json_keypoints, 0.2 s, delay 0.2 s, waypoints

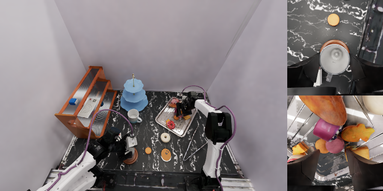R 466 -253 36, 32 27 -91, 25 -95 -20, 62. L 148 129 99, 19 -73 -65, -97 -26 1, 68. Camera -77 50 847, 68 1 -74, 4 -100 2
{"right": {"points": [427.2, -286.3, 144.3, 455.9, -214.5, 43.8, 476.1, -292.3, 27.5]}, "left": {"points": [125.1, 216.6, 177.4, 105.5, 117.2, 99.4, 190.7, 139.8, 98.9]}}

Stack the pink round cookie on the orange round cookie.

{"right": {"points": [428.9, -284.2, 121.3, 462.6, -213.9, 21.2, 481.4, -292.4, 6.1]}, "left": {"points": [126.9, 216.9, 173.8, 94.3, 116.2, 94.5, 201.7, 144.8, 91.9]}}
